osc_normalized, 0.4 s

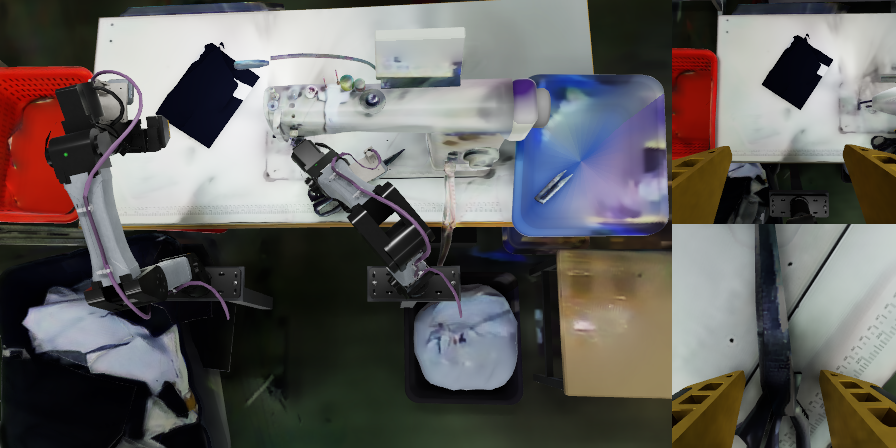R 225 -117 334, 18 -24 -95, -84 -55 -2, 62. L 274 294 625, 48 1 -88, 2 -100 -1, 93. Camera -122 -200 1679, 19 9 -98, 1 -100 -9

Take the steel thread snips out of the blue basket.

[0.001, -0.001, 0.001, -0.002, 0.004, 0.003, -0.32, 0.000, 0.000, 0.000, 0.000, 0.000, 0.000, -1.00]
